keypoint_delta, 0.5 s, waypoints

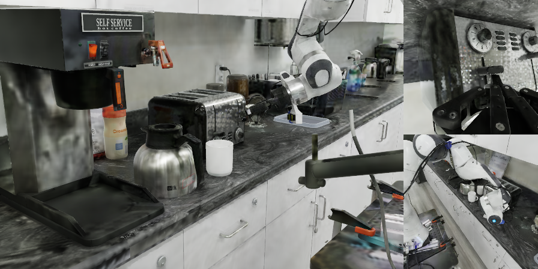R 142 282 1329, -92 40 -2, -5 -16 -98, 0. Camera 405, 0 26 97, 100 0 0

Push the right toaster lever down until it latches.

R498543507501501494502503502
